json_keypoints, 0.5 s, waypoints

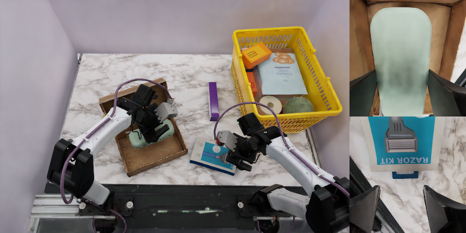R 170 -224 71, 8 25 -96, 95 -32 -1, 65. L 270 127 111, 15 -43 -89, -91 -41 4, 72. Camera -131 38 983, 48 0 -88, 0 -100 0
{"right": {"points": [160.4, -254.7, 186.4, 129.4, -210.5, 71.1, 210.1, -238.1, 70.4]}, "left": {"points": [252.1, 178.3, 218.5, 228.2, 108.1, 113.5, 312.2, 146.2, 109.5]}}

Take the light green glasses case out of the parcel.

{"right": {"points": [160.6, -254.5, 186.4, 129.2, -210.2, 71.1, 210.6, -238.1, 70.3]}, "left": {"points": [179.3, 230.7, 287.9, 166.0, 169.4, 178.9, 233.2, 202.9, 177.7]}}
